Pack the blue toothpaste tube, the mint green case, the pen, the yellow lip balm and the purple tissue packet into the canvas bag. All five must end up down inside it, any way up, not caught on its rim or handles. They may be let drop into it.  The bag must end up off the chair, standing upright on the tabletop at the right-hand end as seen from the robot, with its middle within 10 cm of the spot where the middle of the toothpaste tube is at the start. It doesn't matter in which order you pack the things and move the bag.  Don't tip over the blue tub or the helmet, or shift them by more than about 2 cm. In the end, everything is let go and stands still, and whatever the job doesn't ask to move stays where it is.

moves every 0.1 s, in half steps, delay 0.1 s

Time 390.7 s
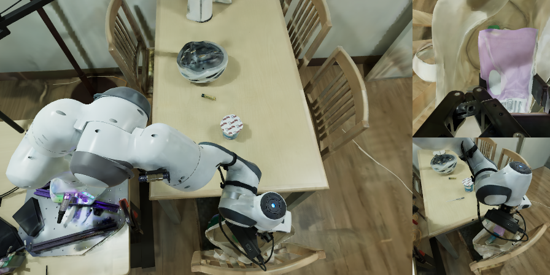C563 R543761288500600500442500581054e452625313

R500490494
R499494496
hold
hold
hold
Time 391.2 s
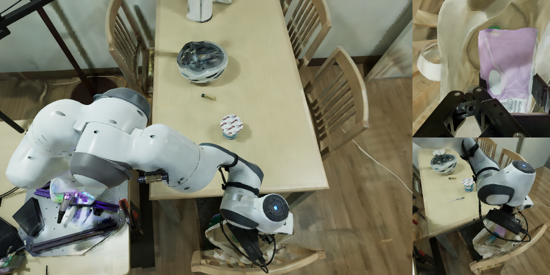C563 R543760286499600500441500581054e452625313

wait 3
R498498501500500500526
R498498501500500500526
R498498501500500500526
R498498501500500500518
R498498501500500500509
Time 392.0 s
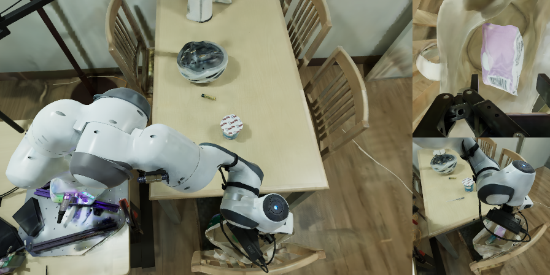C563 R543760287499600500441499581070e452625313

hold
hold
hold
hold
hold
